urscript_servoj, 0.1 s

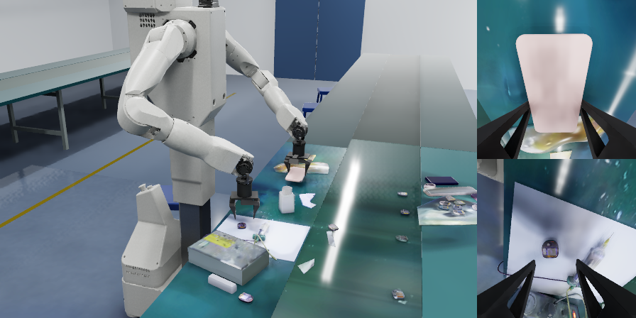R joints -14 -65 55 101 27 -15 58, 381 -363 53, 0 0 -100, 95 31 1, 67. L joints 34 44 -72 -90 -18 44 60, 465 184 40, -2 0 -100, -100 0 2, 78. Torso joints -192. Base. Camera 896 -1893 875, -31 89 -34, 94 33 0
servoj([-0.2470, -1.1354, 0.9641, 1.7582, 0.4776, -0.2680, 1.0205]) # right
rq_move(64) # right
servoj([0.5990, 0.7714, -1.2559, -1.5782, -0.3214, 0.7617, 1.0552]) # left
rq_move(34) # left
set_torso([-0.192])
set_base([0.000, 0.000, 0.0000])

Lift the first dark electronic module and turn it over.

servoj([-0.2463, -1.1350, 0.9648, 1.7569, 0.4794, -0.2669, 1.0200]) # right
rq_move(60) # right
servoj([0.5990, 0.7709, -1.2470, -1.5779, -0.3252, 0.7616, 1.0547]) # left
rq_move(86) # left
set_base([0.000, 0.000, 0.0004])
